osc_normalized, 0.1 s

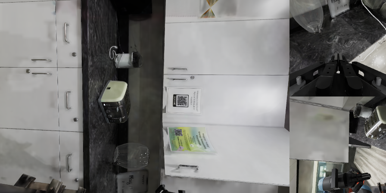R 224 -292 401, 12 -69 -71, -99 -17 0, 1. Camera 194 561 394, 67 -73 -9, 8 -5 100

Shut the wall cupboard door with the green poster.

[0.011, 0.039, -0.001, -0.010, -0.007, -0.005, 0.99]
